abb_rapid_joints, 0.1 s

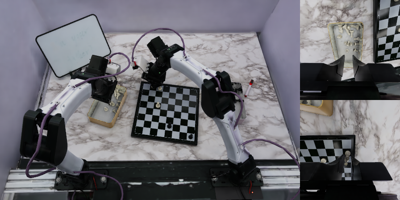R joints 34 138 122 -55 -19 -44, 418 12 47, 7 44 -89, 99 -16 0, 24. L joints -16 88 62 -38 3 7, 314 217 92, 39 -16 -91, -37 -93 1, 29. Camera -169 45 953, 48 -1 -88, -2 -100 1
T_ROB_R: MoveAbsJ [33.7,137.6,122.1,-55.4,-19.5,-43.9], vmax, fine, tool0;
T_ROB_R: g_MoveTo 24.4;
T_ROB_L: MoveAbsJ [-15.7,87.9,61.7,-38.1,3.4,6.9], vmax, fine, tool0;
T_ROB_L: g_MoveTo 29.0;

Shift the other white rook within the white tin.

T_ROB_R: MoveAbsJ [33.7,135.1,120.6,-54.7,-20.0,-44.1], vmax, fine, tool0;
T_ROB_R: g_MoveTo 23.6;
T_ROB_L: g_MoveTo 29.2;
